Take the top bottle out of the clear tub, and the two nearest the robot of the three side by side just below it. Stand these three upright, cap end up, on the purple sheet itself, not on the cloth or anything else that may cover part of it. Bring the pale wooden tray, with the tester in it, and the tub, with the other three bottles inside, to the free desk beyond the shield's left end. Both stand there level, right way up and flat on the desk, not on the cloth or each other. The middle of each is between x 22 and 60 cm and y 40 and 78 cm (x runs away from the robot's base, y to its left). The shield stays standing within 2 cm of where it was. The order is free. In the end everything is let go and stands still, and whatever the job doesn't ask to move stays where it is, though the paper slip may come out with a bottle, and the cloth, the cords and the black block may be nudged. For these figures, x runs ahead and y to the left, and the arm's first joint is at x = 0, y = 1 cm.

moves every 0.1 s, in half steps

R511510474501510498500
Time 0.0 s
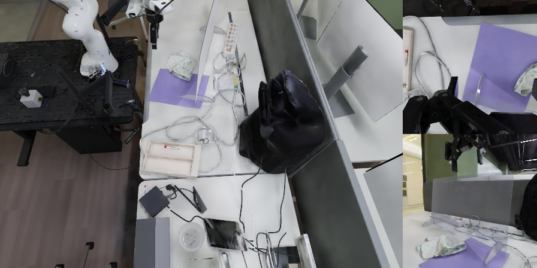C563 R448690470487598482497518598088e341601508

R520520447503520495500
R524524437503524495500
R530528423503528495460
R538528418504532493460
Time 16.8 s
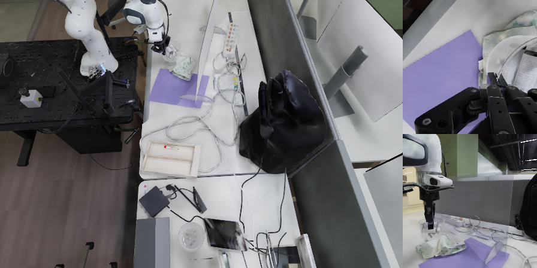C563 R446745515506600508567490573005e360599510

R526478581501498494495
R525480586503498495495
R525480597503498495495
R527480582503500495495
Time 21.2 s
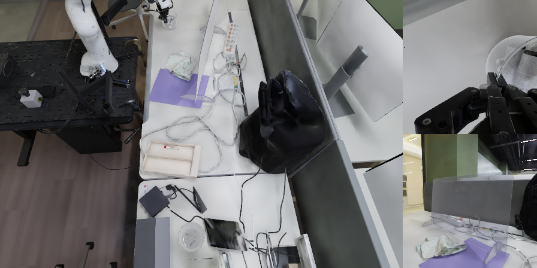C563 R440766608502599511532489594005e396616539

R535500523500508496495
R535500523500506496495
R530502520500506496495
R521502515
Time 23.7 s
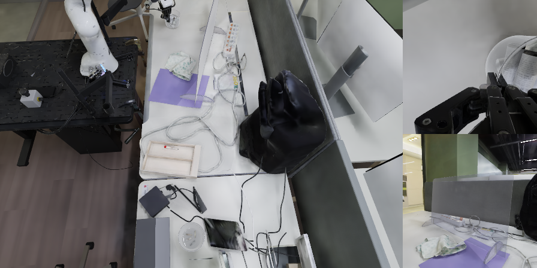C563 R444766611504599511535488593005e397617540

R499514497
R501518498
R503522502
R504522505
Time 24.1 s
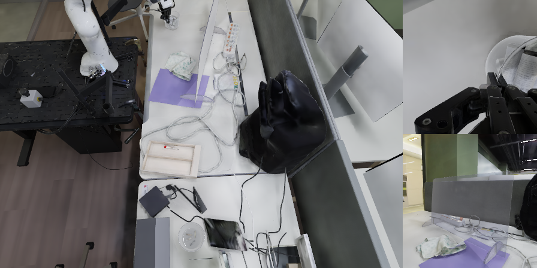C563 R444767609504599510535490593005e397617540

R504526509
R504530512
R505530515
R505532515
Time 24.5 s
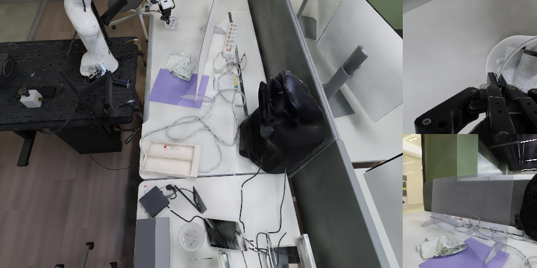C563 R444768609504599509535490593005e397618541

R505536515
R503538514
R503542514
R503546514
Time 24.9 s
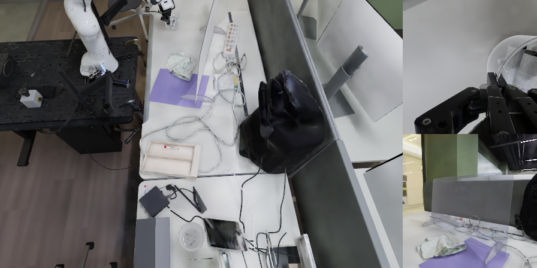C563 R444769609505599510534489593005e397618541

R502546513
R501548514
R500500500500500500495
hold
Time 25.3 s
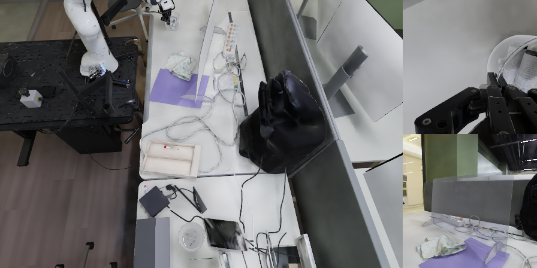C563 R444769609505599510534489593005e397618542

hold
hold
R498502499500500500515
R498502499500500500515
R498502499500500500514
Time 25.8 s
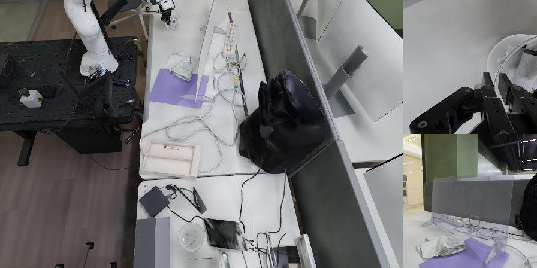C563 R444768609506599510534489593018e397618541

R498504499
R497508498
R497508498
R498506499
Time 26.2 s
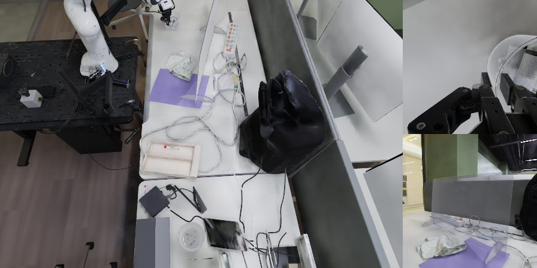C563 R444769608505599510534489593020e397618541

R499506502
R501504503
R501504503
R501504503
R502504504
R501504503
R502504504
R502504504
R502502504
R504500505
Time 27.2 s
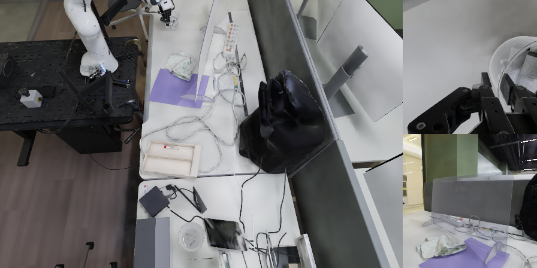C563 R444769608505599509534489593020e397618541

R504500505
R504500505
R504500505
R502500504
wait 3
R499478497
R498456496
R496434500497502498500
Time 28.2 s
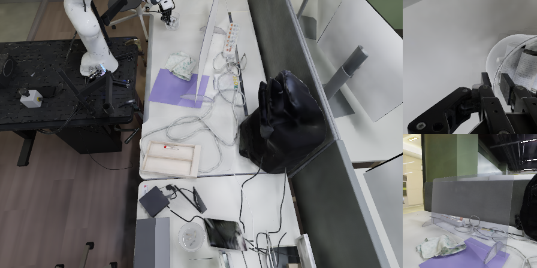C563 R445768609506599510534488593020e396618541

R493416500495504497500
R491424515485512491500
R489438533479518485500
R487460529481516486500
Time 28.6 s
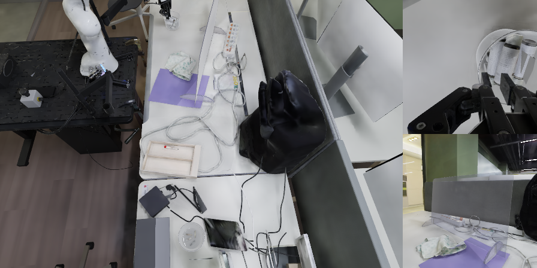C563 R445759613512599505538491592020e391614541

R489474533479516485500
R499482525481516486500
R507484523481516486500
R507488523482514487500
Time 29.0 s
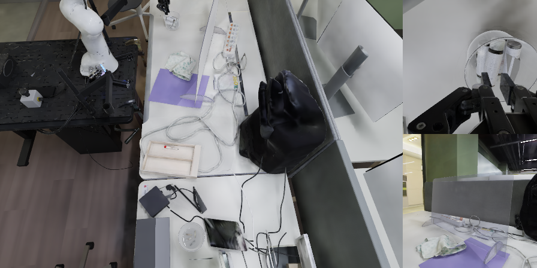C563 R443756619520598496544495590020e386615546

R506494520483512490500
R504496516486510492500
R503498514488508493500
R504498512488508493500
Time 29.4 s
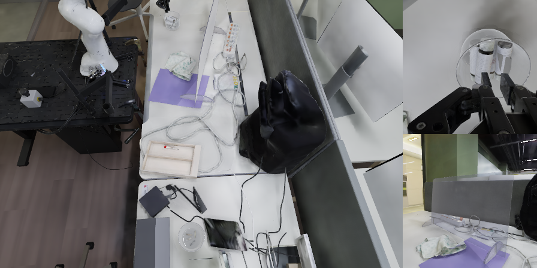C563 R444755623524597490548497588020e385616549

R504496509487508494500
R502496508487506494500
R501498505490504497500
R502498501492502498500
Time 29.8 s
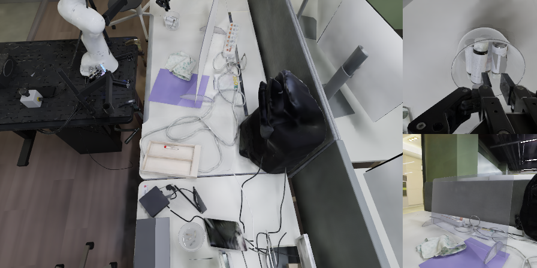C563 R444754625527595487551498586020e385618552

R501500494493502500500
R501500491
R499498490
R498498492
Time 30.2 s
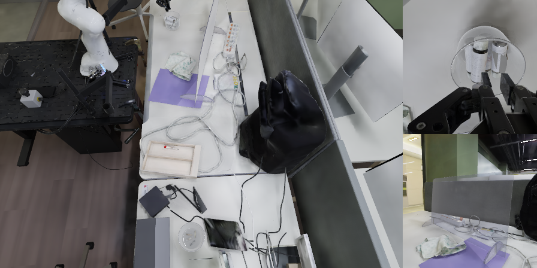C563 R444755625527595485551499586020e385618552

R496498495
R497498498
R496500500
hold
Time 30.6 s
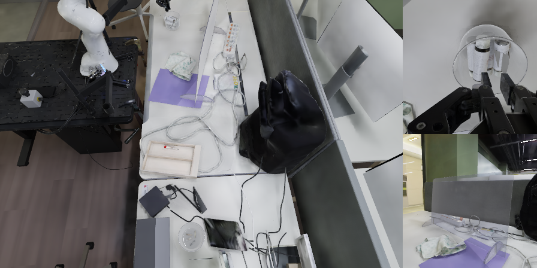C563 R444754624527595483551500586020e385618553

hold
hold
R498510496495500492515
R498520492488502481515
